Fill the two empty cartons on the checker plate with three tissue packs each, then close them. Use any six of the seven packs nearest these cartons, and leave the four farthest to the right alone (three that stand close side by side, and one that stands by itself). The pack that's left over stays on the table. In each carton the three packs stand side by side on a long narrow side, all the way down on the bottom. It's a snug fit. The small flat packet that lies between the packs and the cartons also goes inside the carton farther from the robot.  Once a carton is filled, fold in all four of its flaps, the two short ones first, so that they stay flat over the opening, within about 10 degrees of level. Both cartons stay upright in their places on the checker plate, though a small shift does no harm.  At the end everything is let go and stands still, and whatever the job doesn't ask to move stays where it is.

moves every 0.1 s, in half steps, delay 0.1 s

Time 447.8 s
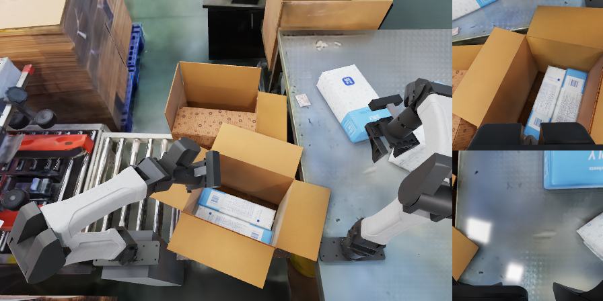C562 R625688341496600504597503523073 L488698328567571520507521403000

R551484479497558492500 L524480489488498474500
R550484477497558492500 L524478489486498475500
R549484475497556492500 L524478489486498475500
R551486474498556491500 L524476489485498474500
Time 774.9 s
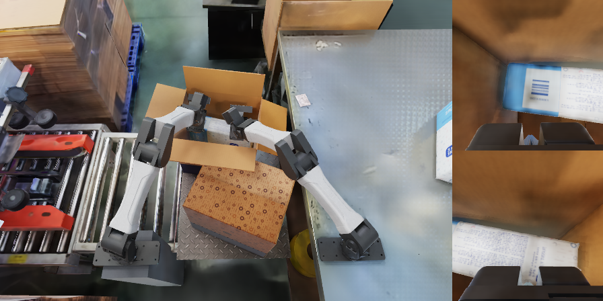C562 R514765410502578563600503492000 L468760415498587548599510487000

R517466512504504495500 L508498494
R504472512 L506510491
R488478507505498504500 L503514490
R481486502504496505500 L500514493
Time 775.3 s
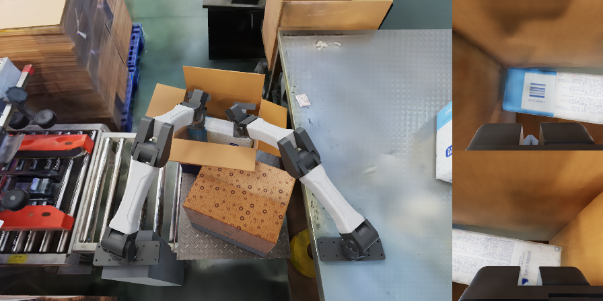C562 R519762411508577563599498489000 L469757415499587549599508487000

R482496499 L498512497
R486500501 L496510498
R486502501 L496510498
R487502500 L496510498
R487502500 L496510498
R487502500 L496508498
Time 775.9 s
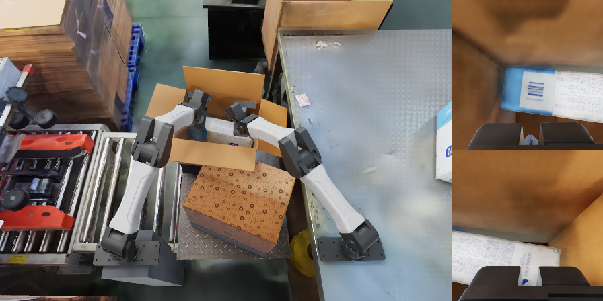C562 R518760412508577563599499489000 L470757415499587549599508487000

R489504498 L497508500
R490504497 L496508498
R493504498 L497508500
R498506497 L496508498
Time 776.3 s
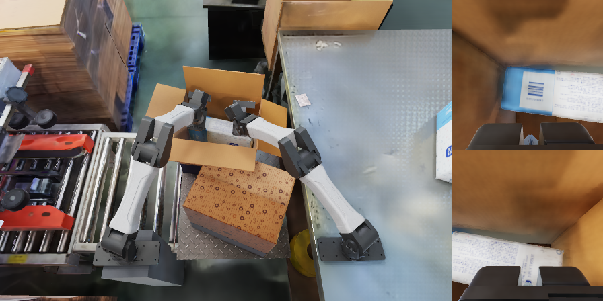C562 R517760412506576564599500490000 L470757415499587549599508487000

R500506497 L499508498
R502504499 L499508498
R502504499 L499508498
R502504499 L497508500
R502504499 L497508500
R502504499 L499506498
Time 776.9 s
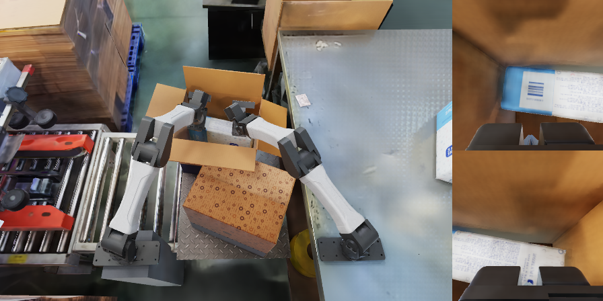C562 R517760412505576564600501491000 L470758415499587549599508487000

R502504499 L499504498
R502504499
R502504499
R502504499
R493504475490500503500 L510500530516500498500
R484504449478500507500 L520502560528502497500
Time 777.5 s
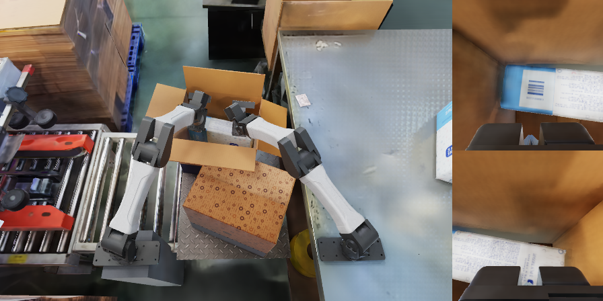C562 R516760412505577564600501491000 L470758414499587548599509487000

R482504436473500508500 L523504573534502495500
R482504440475500507500 L524502572531502494500
R485498454482502506500 L524488567529502495500
R491510472488504504500 L522476561528502497500
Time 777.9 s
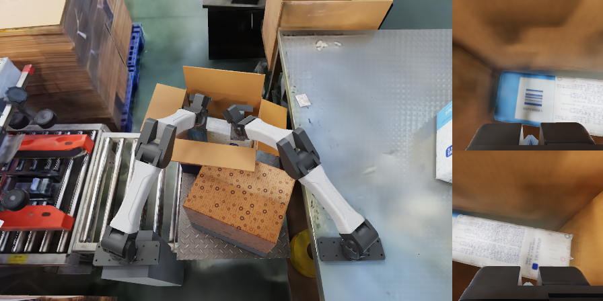C562 R514763405502582557600503492000 L471764418501584554599507487000

R496522485494504505500 L517470552526502498500
R502536493494504502500 L513474543522502499500
R506552495 L509482536518502501500
R510556500499504498500 L507486530514502502500
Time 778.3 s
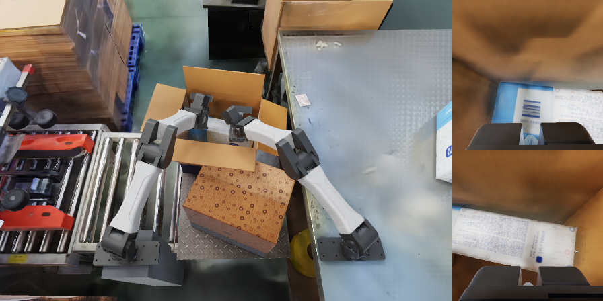C562 R512763404500584555600504493000 L473763422503581559599506487000

R515560504500506497500 L507490525512502503500
R514550509503506498500 L505490524512502503500
R512538516506506498500 L507486525512502503500
R510526520506506498500 L508486527514502502500
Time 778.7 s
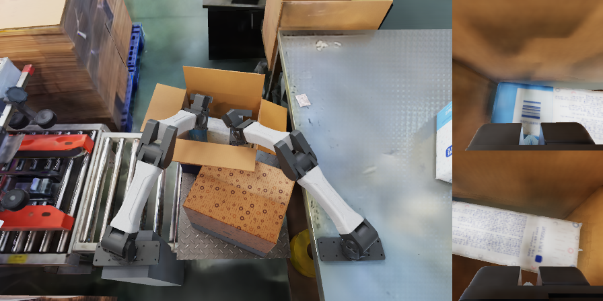C562 R513768403501584554600503492000 L473764422503581558599506487000

R508518524507506500500 L508490527514502502500
R511518524509506498500 L506502521511502502500
R517520520508506497500 L504514515508502504500
R520522523508506494500 L499528498501502504500
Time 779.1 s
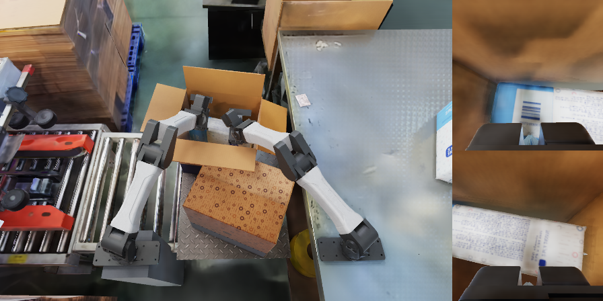C562 R512768405500583555600505493000 L473765422503581559599506487000

R522522526511506494500 L494544482493502508500
R524520535512508496500 L489552473489502508500
R527516539515510496500 L488562464486504508500
R533516547516510495500 L489560466487504510500
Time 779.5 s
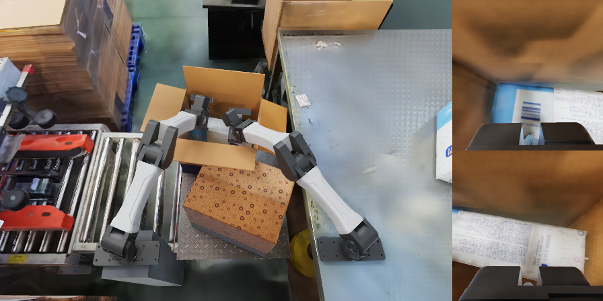C562 R511768407500581558599506492000 L473766423503581559599506487000

R538514554519512496500 L487560467487504510500
R538514557521512494500 L488560471489504508500
R540512563524512492500 L488560474490504510500
R540510570525512493500 L488560474492504509500
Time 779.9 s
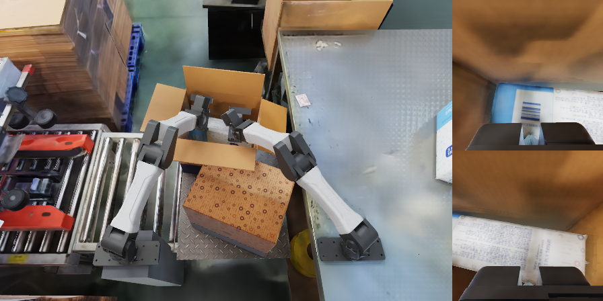C562 R511768408500579561600506492000 L473766423503580559599506487000

R540510573528512494500 L486560475492504509500
R539510571528512497500 L486560475492504509500
R538510569528512497500 L486562475492504509500
R534512565526512498500 L482562473490502510500
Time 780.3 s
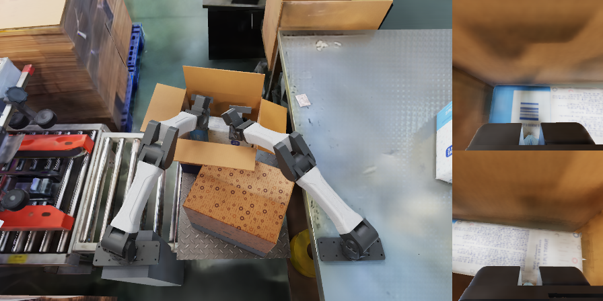C562 R513768413503575566600503492000 L474766424504579561599506487000

R532512559523512497500 L481562472490502510500
R524514542516510501500 L481560469487502510500
R518516527510508503500 L480558467487502510500
R509522498498504501500 L483546475490502510500
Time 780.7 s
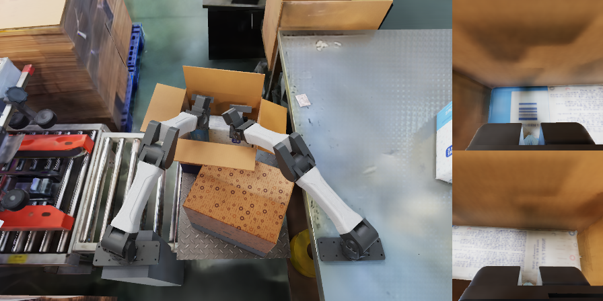C562 R514768415504573569600502491000 L474766425504578562599505487000

R501530472490500500500 L486532485494502509500
R504526462486500501500 L491506502502502506500
R509524456480502500500 L494486515506500505500
R511522454480502500500 L496480518510500503500
R511500462483502498500 L497474520510500503500
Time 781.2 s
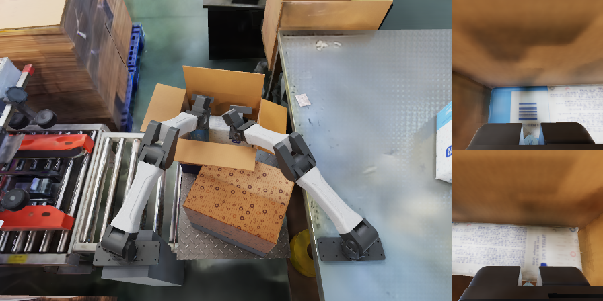C562 R514770412503575566600503492000 L474766425504578562599506486000

R507474477492504499500 L497468520510500503500
R503450490 L500464520510500503500
R494432502 L500460520510500503500
R490428507504504505500 L499458521510500503500
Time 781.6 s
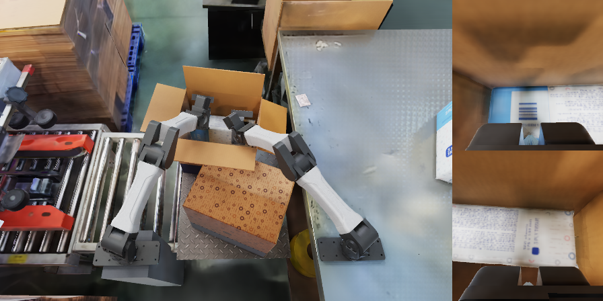C562 R516772409506578562600500491000 L474766425504578562599506486000

R494438505504504505500 L499456521510500503500
R497452500 L499454521510500503500
R502462496 L500450523511500502500
R504466495 L500448523511500502500
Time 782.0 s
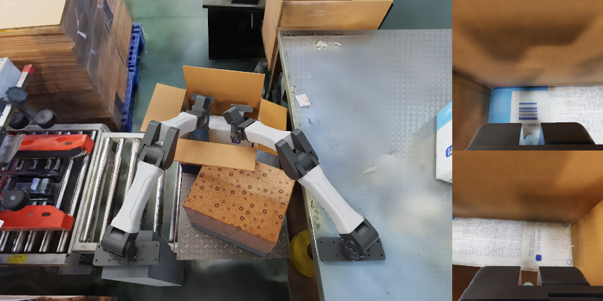C562 R515765411504577564600502491000 L474766425504578562599506486000

R504464495 L500446523511500502500
R502462496 L500448523511500502500
R500464497 L500448523511500502500
R500468497 L501448522511500502500
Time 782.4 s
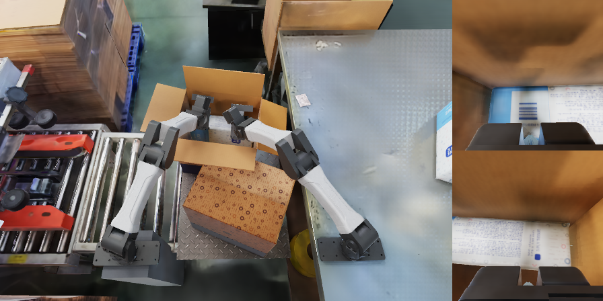C562 R515763410504577563600502491000 L474766425504578562599506486000

R502474496 L501448522511500502500
R502476496 L500450523511500502500
R502478499 L499452521511500502500
R498482501 L500458520510500500500
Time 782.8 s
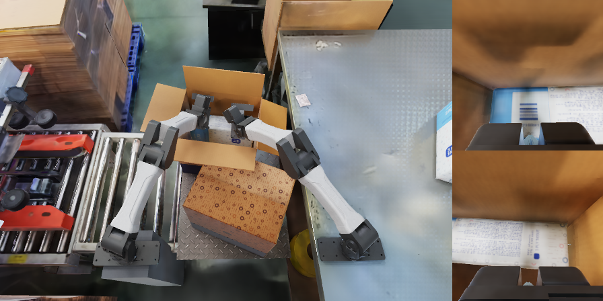C562 R515761410505578563600502490000 L474763426503577563599507486000

R500492500 L502474513507500500500
L501494504
R503508498 L500512497
R503506498 L499516496
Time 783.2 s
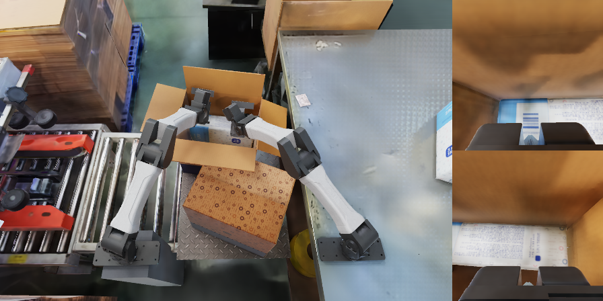C562 R515759410504577563599503490000 L474758428503575567599507487000

R502504499 L500512497
R500504500 L502510499
R500504500 L502510499
R501504502 L500510497
R501504502 L499510498
R501504502 L500510497
R501504502 L500510497
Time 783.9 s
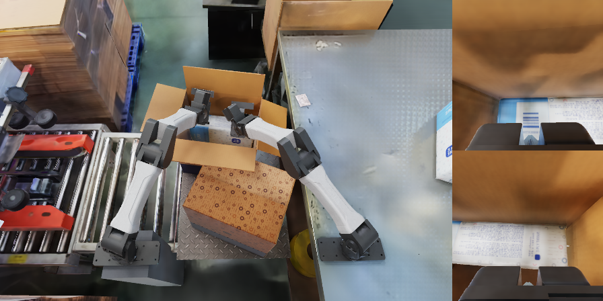C562 R515759410505578563599502490000 L474758428503574567599507487000

R501504502 L500510497
R502464493 L500474483
R504424485 L498438471
R498386471 L495398456
R488348471 L499348466
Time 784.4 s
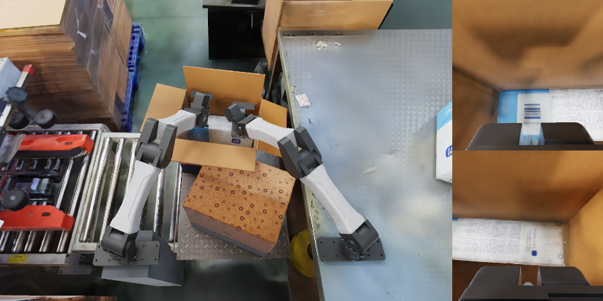C562 R516756406506579560600500490000 L472759422502578563599509486000

R484374485506500505500 L508356487509500496500
R480382480506502505500 L508352487509500496500
R486398468 L498370471
R507402457496504495500 L489380446494498502500
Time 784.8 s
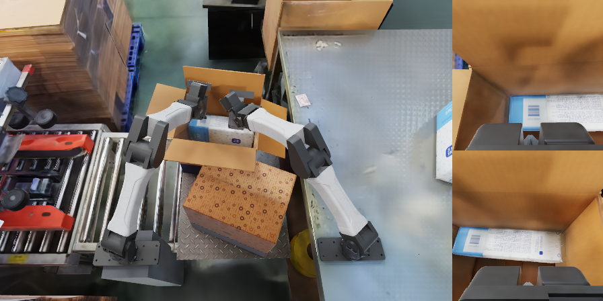C562 R511736405502576565600505491000 L472738423504573568599507487000

R520382457495502494500 L487376437492498503500
R551368471496500495500 L496374422491500502500
R581368481496498495500 L504376409491500502500
R596396485494496495500 L511404399488500501500
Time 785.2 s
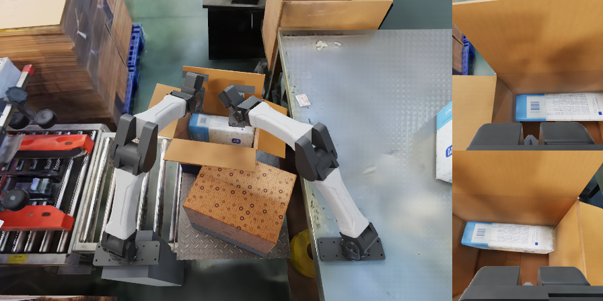C562 R514717398503578563600503492000 L471718415505572569599507486000

R608432486488496491500 L515432394486500501500
R604464489486494491500 L513458395483498500500
R598482481483490490500 L508474391481496502500
R591482474482488493500 L505478391483496500500
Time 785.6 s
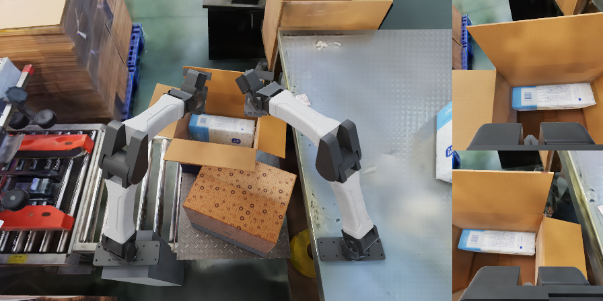C562 R527706398506579561600500490000 L475708404507574567598506483000

R585472473486486495500 L505474391486496501500
R585464476489486498500 L505472394489496498500
R586462475492488499500 L506472395490496497500
R585466476492488499500 L501480396489496498500
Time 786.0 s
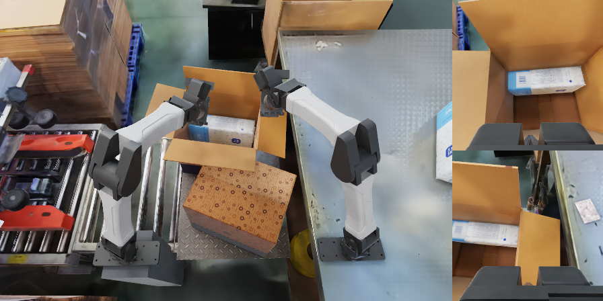C562 R541703394507582556600497493000 L477706390507577563598506481000

R585474473489488498500 L499488396489494498500
R585478470489488498500 L496496395487494500500
R585482466489490498500 L493502395487494500500
R585484460490490500500 L491514402490494500500
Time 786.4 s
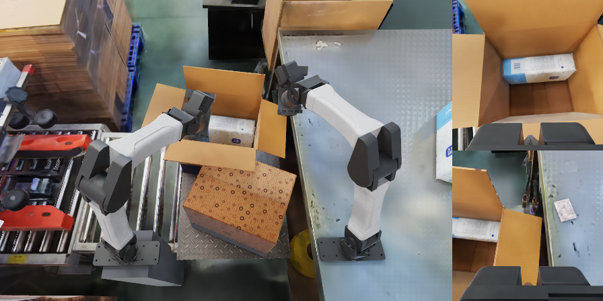C562 R555698391507584553600496494000 L479706376509579560598504480000

R584484462490490500500 L487522407490494500500
R581484461491490502500 L489530413492494499500
R581486461491492502500 L493536438495492496500
R582490456491492502500 L499538458500490493500
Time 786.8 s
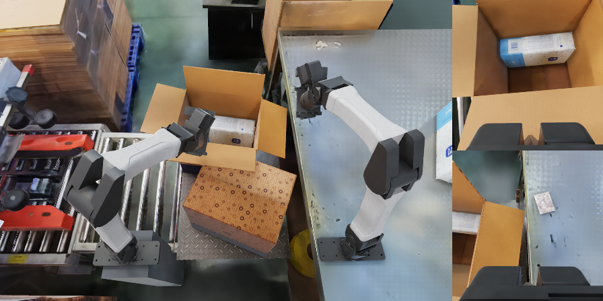C562 R570695385507586550600495495000 L477713359507584553598505480000

R579494455491492502500 L503538475504490492500
R577496452492492503500 L506536485506490491500
R577496452492494503500 L505536486504492492500
R575498450492494503500 L503538488502492493500
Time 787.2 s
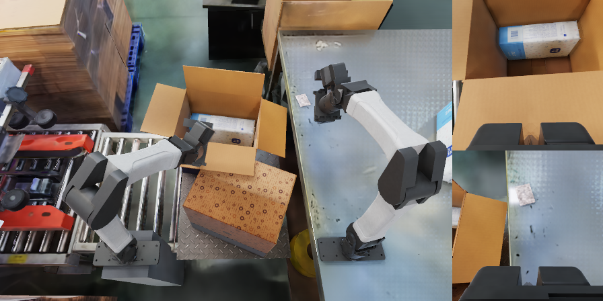C562 R583694378507588547600495494000 L476720357506583555598504483000

R575498450494496502500 L504528489501494494500
R574502449495498504500 L504518489
R571502448494498505500 L504512489
R574502452494502505500 L507496492498502497500
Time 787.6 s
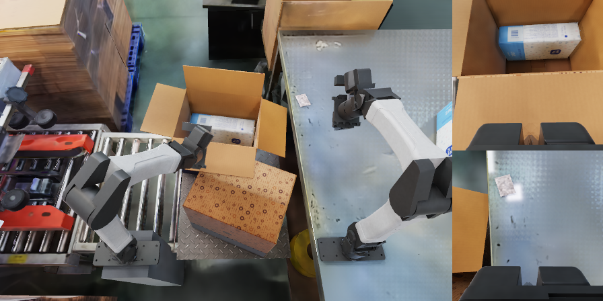C562 R594693371508589546599495491000 L476722356507583556599502484000

R575502453495504504500 L511478494498508494500
R574504452495506504500 L513464498498514491500
R574504452495510504500 L509444498498520491500
R576500455496514505500 L507426500498526491500
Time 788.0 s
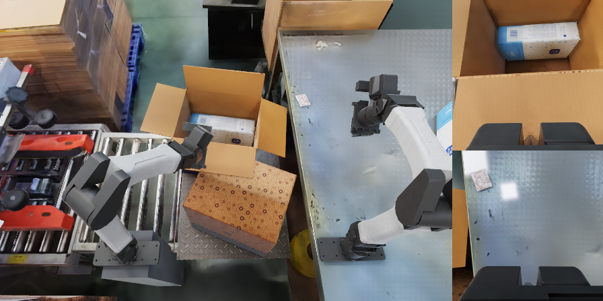C562 R607692365511589544598496483000 L476722356509583556598502482000

R577500459496516505500 L501414502498528491500
R578498461496520505500 L488416497495530496500
R577498462496524505500 L475424487491532502500
R570496467498522504500 L469438479486532505500
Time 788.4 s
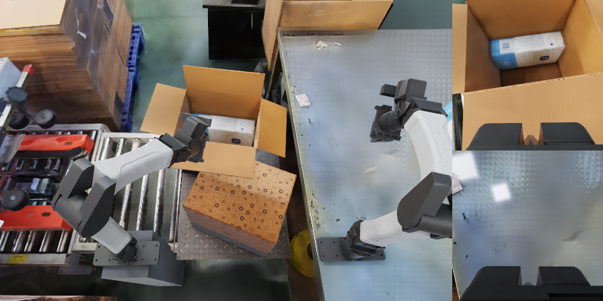C562 R621691359516590541595497469000 L476711359518581556596499471000

R571492468500526503500 L461440469483534508500
R577486472502528503500 L456440465483536508500
R570482477502526503500 L459442463485532506500
R574476479504528502500 L472456466488524504500
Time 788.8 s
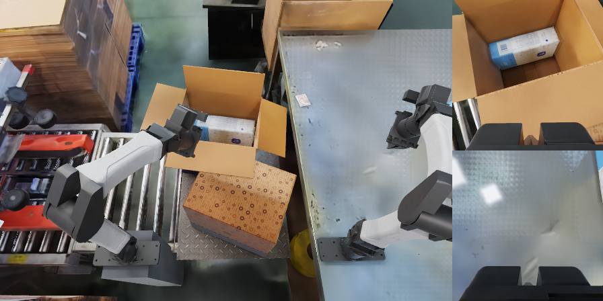C562 R633691353522591536589497454000 L471704358522584550591501459000

R576478480504530502500 L487472470490518503500
R568486481501530502500 L495484474490512500500
R573492477498532504500 L496486478492508499500
R575496473496534505500 L500482483493506498500
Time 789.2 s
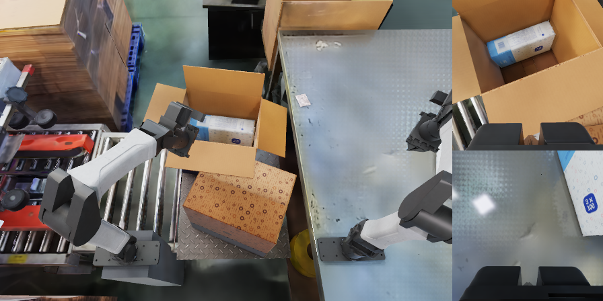C562 R644687350528589535581498441000 L468701356523586546588502452000

R572498473496534505500 L499482486496504498500
R575498466498536504500 L500482490
R577496462498536504500 L498486494
R573498464497534502500 L498492497
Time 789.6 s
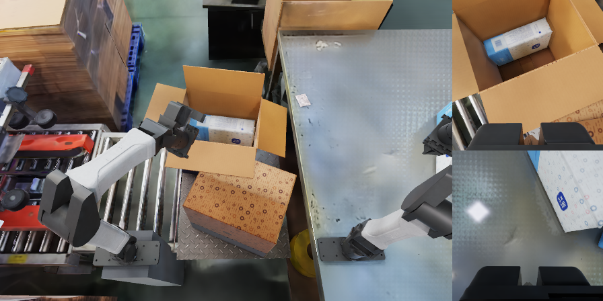C562 R656684345533590530568499427000 L468700354524587544587501450000

R577498459497536502500
R577498456497538502500
R573498457497536502500
R577498452496536501500
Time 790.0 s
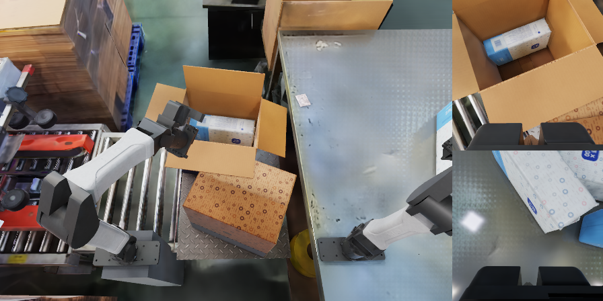C562 R667682338538589524553500415000 L468699354525587544587500450000

R576498448497536502500
R571500448497536502500
R576502445497536502500
R575502443497536502500
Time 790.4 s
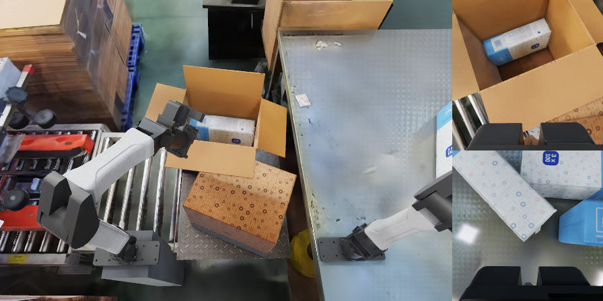C562 R677681332542589518540500408000 L468699354525587544587500450000

R576502445497536502500
R581504448497534502500
R583506454495530504500
R581508461495528504500
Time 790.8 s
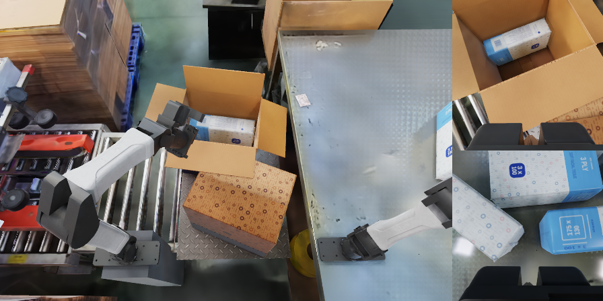C562 R688679325545589511524500403000 L468699354525587544587500450000

R557512469496520505500
R542518489496512505500
R534522505496504505500
R536522515496500505500
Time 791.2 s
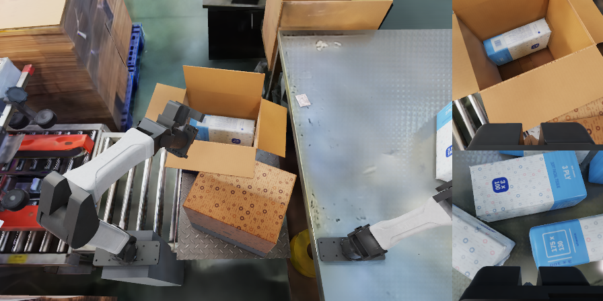C562 R698678323546589507516499401000 L468699354525587544587500450000

R535524513
R527524512496498505500
R521522511496498505500
R520520513496498505500
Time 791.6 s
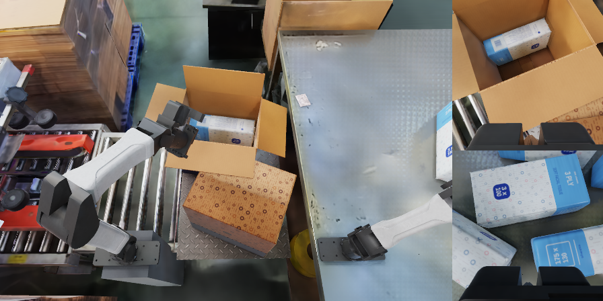C562 R702679324545589506516499401000 L468699354525587544587500450000

R521520514498496504500
R519522516498496504500
R517524512496496505500
R513522510496496505500
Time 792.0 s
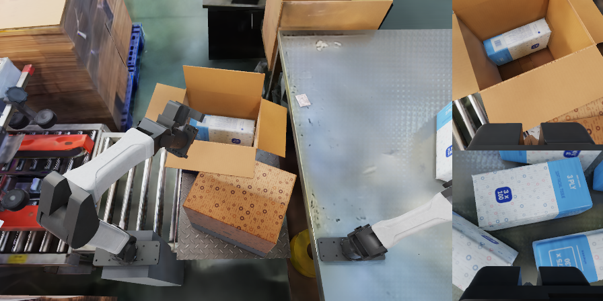C562 R704679326545589507516499401000 L468699354525587544587500450000

R510522507496496505500
R505522504496498505500
R507520502496498505500
R508520504
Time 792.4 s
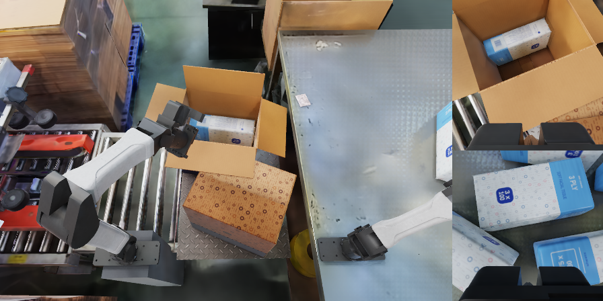C562 R704679327545589507517499401000 L468699354525587544587500450000

R508520504
R507520502
R503514500
hold
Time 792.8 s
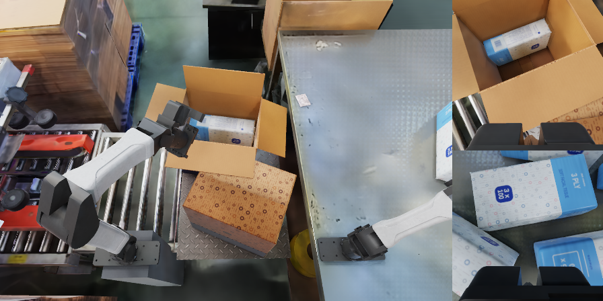C562 R705682327543590506517498401000 L468699354525586544587500450000

hold
R500496500
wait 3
R511526504
R522552506
R530574510
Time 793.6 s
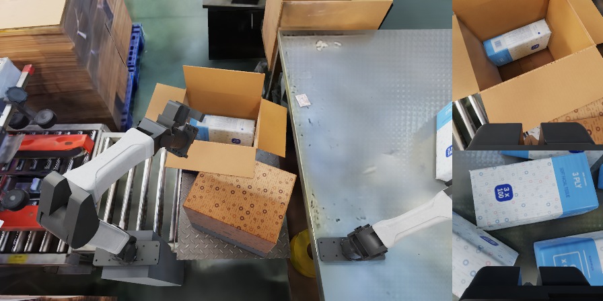C562 R705683327543590506518498402000 L468699354525586544587500450000

R538578507
R545570506
R544548495502502493500
R537528482504502492500
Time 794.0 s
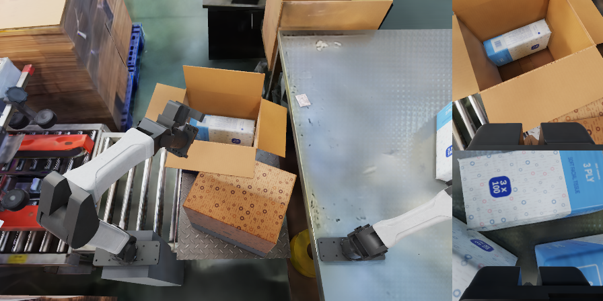C562 R708694328541591505519497402000 L468699354525586544587500450000

R531516471505502494500
R529510458504502495500
R527504449505502496500
R526502448505502496500
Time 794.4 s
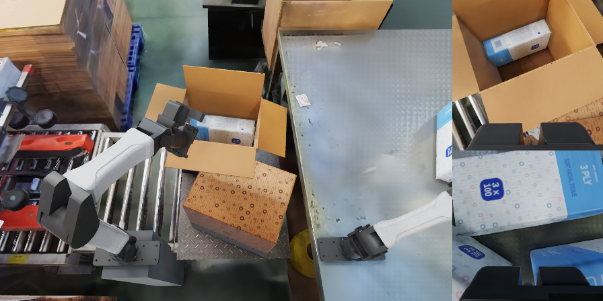C562 R711695325542591505518497402000 L468699354525586544587500450000

R525502441
R527502429
R525504423
R524504422498504497500
